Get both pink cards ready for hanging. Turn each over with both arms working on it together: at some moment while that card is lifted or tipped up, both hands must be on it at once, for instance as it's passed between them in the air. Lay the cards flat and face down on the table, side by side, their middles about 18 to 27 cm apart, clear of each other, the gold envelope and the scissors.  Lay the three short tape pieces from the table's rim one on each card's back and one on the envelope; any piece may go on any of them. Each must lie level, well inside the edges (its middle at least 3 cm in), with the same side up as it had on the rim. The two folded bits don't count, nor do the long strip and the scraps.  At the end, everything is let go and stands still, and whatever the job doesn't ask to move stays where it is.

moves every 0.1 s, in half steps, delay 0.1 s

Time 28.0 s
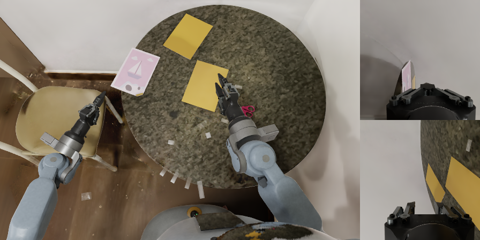C569 R529691360476529593490594468038e599694219 L433713360545500589501400500000e398671212

hold
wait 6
L499512504500500500536
L501524506500500500536
L506552515500498498529
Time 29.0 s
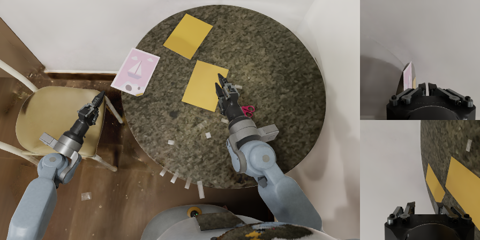C569 R529691360476529593490594468038e599694219 L432714360545500589501400500016e399672213

L507574523500500498510
L512566534
L510548543
L517520547
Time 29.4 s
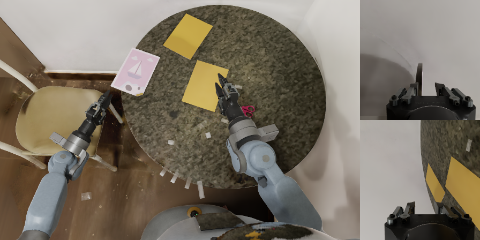C569 R529691360476529593490594468038e599694219 L434726366545500589501400500035e405679220

L521508547
L520502541
L517500531
L509504514e498496517
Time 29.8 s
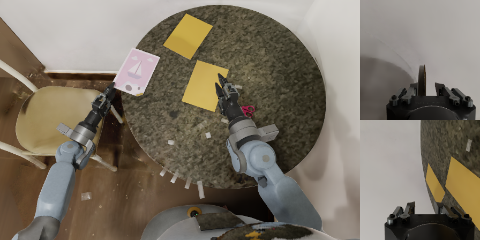C569 R529691360476529593490594468038e599694219 L438727374544500590500400500035e409682228

L505502505e494494508
hold
hold
hold
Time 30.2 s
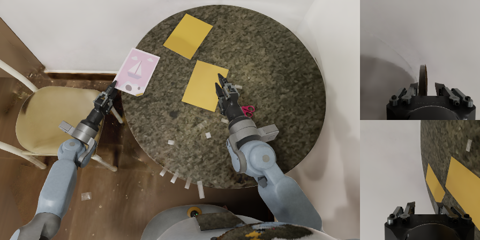C569 R529691360476529593490594468038e599694219 L439728375545500589500400500035e409682230

L498500500500498500465
L500500500500498500465
L502500498500500500476
L502500498500500500495
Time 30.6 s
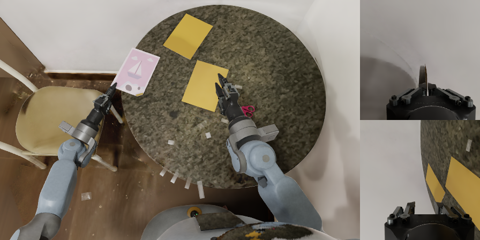C569 R529691360476529593490594468038e599694219 L439728376544500590500400500003e409682229

hold
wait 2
L500488500500500502498
L500476500503500503498
L504444499509502514498
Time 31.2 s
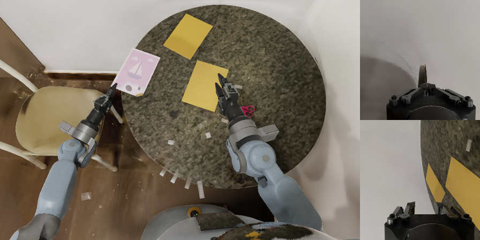C569 R529691360476529593490594468038e599694219 L439727375544500590501400500002e408681228

L512422497516502525498
L523410493527504537498
L538418485531506548498
L541424482534506552498
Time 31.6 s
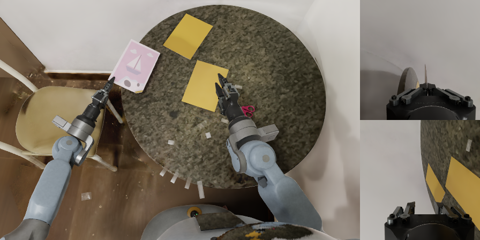C569 R529691360476529593490594468038e599694219 L440713374545499589524404486002e402676225

L542422484534506552498
L544426484532506550498
L539428483532506552498e480476486
L541440482534506552498e485482489
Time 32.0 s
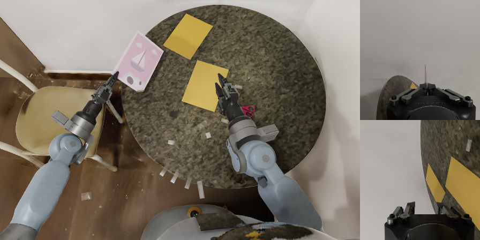C569 R529691360476529593490594468038e599694219 L447698371549496587558427464002e396670222

L535448484534506550498
L537464483532506552498
L536470488532504552498
L538484485532506552498
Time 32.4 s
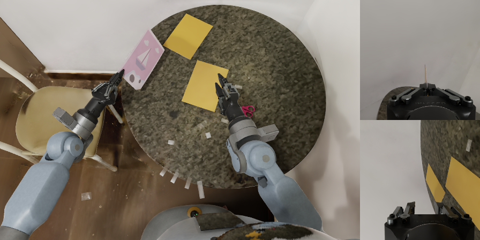C569 R529691360476529593490594468038e599694219 L454689368554496584578465448002e393665221

L538492485534506552498e500498500
L534508486532504550498e506508499
L534518486531504548498
R485502499500494498500 L536532486532504550498
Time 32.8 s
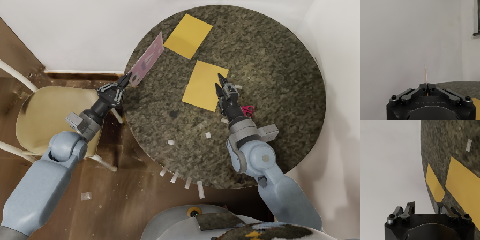C569 R529691360476529593490594468038e599694219 L461689365558498581581511442002e392665222

R471504498497490495500 L536540488532504550498
R434506499491480488500 L534544488532504550498
R403504497488470484500 L530544489532504552498
R380502503485460479500 L528540489529504545498
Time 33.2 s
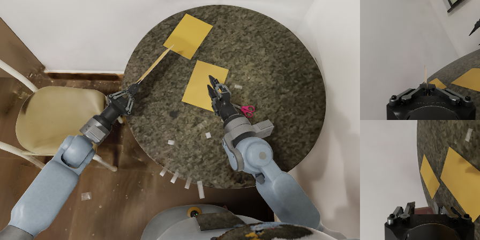C569 R520693359468535588499593463038e599695227 L469698361561502579566554448002e394667222

R370508507482454473500 L524534490525502537498e519524494
R394504528479450472500 L517524494516502525498e517520494
R421508543477446470500 L508516498507500515498
R452514560484458475500 L498504502504498507498
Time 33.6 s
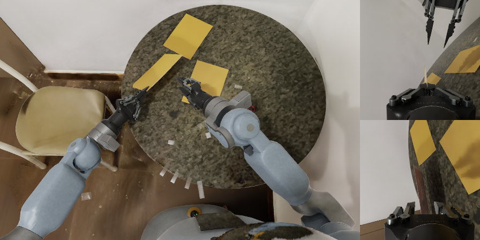C569 R496696360449555566531583454038e596693252 L474704359562505578549576457002e396670221

R458524561487468480500
R461540546491484488500
R467538542
R470540523e489490523
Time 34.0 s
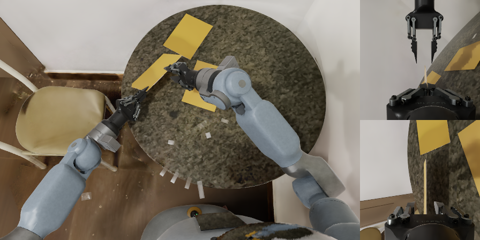C569 R488700370445565551549576456038e590686272 L473705359561506579547577458002e396670221

R478530519e497486523
R491514512
R497506505
hold
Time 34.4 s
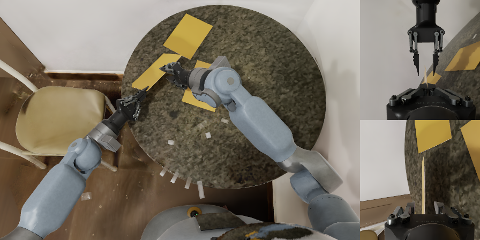C569 R484706373445566551549575456038e589684275 L474705359561505579547577458002e396670221

R496498501
R496498499
R496498499
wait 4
R500500500500500500461
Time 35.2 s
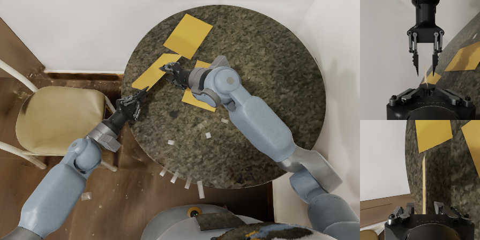C569 R484705374445566551549575456038e589684276 L474705359561505579548577458002e396670221

R500500500500500500461
R500500500500500500472
R500500500500500500492
hold
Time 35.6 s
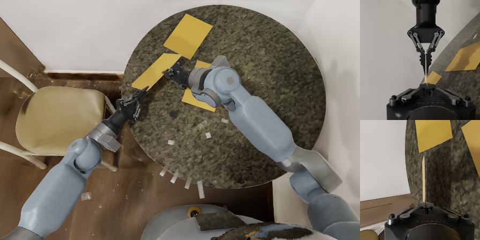C569 R484705374445566551549575456002e589684276 L474705359561505579548577458002e396670221

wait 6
L502502500500502500538
L502502500500500500538
L500500502500500500531
L500498500500500498512
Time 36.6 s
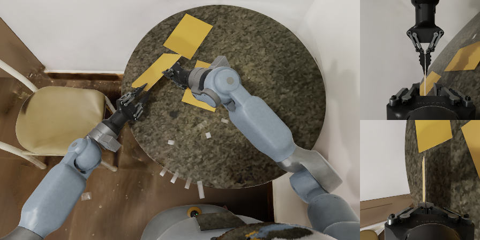C569 R484706374445566551549575456002e589684276 L474705359561505579547577458032e397670221

L500500500
hold
hold
hold
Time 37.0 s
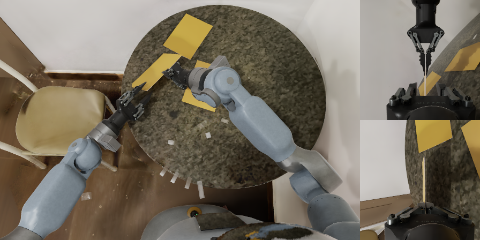C569 R484705374445566551549575456002e589684276 L474705359561505579548577458039e396670221

R495506505 L492498492
R488512511 L485498481
R487520513 L469498462
R489520513e502488516 L459494448
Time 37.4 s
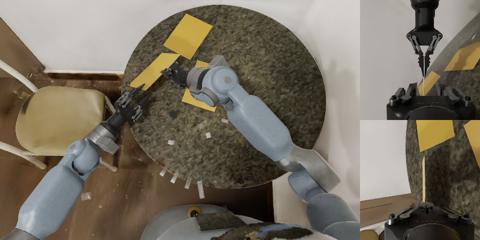C569 R482706375444566551549575456003e588684276 L472705357562505579548577458039e395668220

R495514507e510486516 L463496455
R503508505 L476496468
R505504503 L490496484
R505504503 L497498495
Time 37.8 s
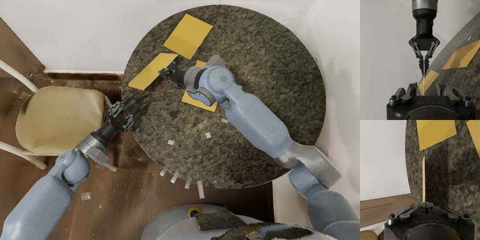C569 R480708376444566551549575456003e588683278 L466705349562505579548577457039e391662214

R505502503 L500496500
R504504501 L498496500
R502502502 L498496500
L498496500
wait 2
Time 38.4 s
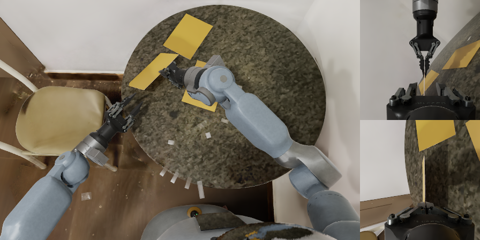C569 R481709376445566551549575456003e588682278 L466704349561505579548577458039e390661214

hold
R502512500500500500528 L503504487496498499492
R504526499500500500528 L506506474489496496492
R512548489500500500522 L517514441476492493494
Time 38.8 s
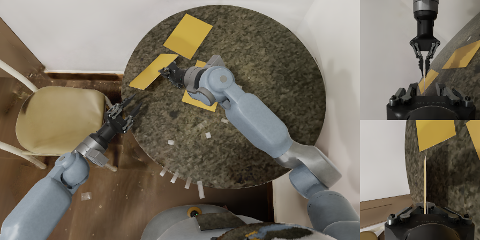C569 R481709376444566551549575456015e588683278 L465705347560507579549575456035e389659213

R520562481498500500507 L524518415465488490500
R523562476e530506477 L537524385455484484500
R520550481e527502482 L542524371449482483500e473414461
R523528476 L549524362447484481500e475414473
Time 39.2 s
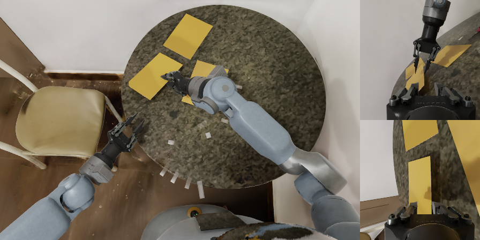C569 R484720374444566551549575456029e593684274 L468710330551524582561557445032e384645206

R528512471 L547520364448482481500
R534476470 L545524365447482481500
R538448469 L547524364446482479500
R550444523505512503500 L541518382453484484500
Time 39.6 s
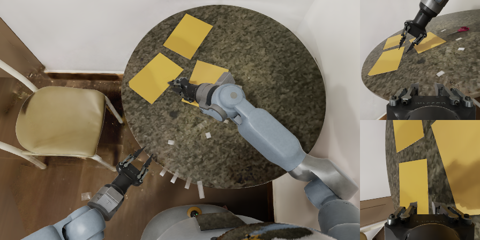C569 R491720368445567550549575455029e599684270 L475716304544549575576524439032e379629205

R564456574507524505500 L535518394458486485500
R573468604509530502500 L524512427471492490500
R575474614509530502500 L516508453482496494500
R571476615507530505500e470500521 L505504478493498497500e500500492
